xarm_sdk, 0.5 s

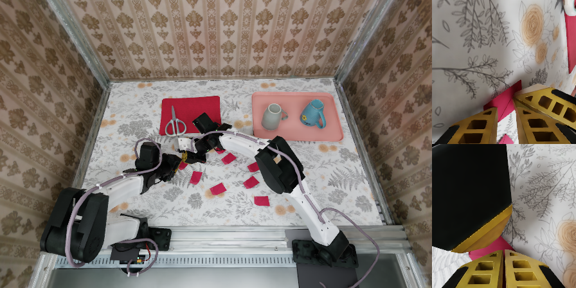R 303 200 15, -24 72 -65, 95 31 -1, 0. L 276 223 27, 57 -34 -75, 64 -39 66, 14. Camera -93 20 851, 49 6 -87, 8 -100 -2
right.set_servo_cartesian([302.9, 200.3, 15.5, -179.5, -49.4, 108.0])
right.set_gripper_position(0)
left.set_servo_cartesian([276.3, 222.6, 26.6, 138.5, -0.3, 58.7])
left.set_gripper_position(128)

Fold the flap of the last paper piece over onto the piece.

right.set_servo_cartesian([303.9, 198.4, 12.9, -179.0, -48.1, 107.1])
left.set_servo_cartesian([279.6, 219.7, 14.2, 139.2, 0.1, 58.4])
left.set_gripper_position(136)
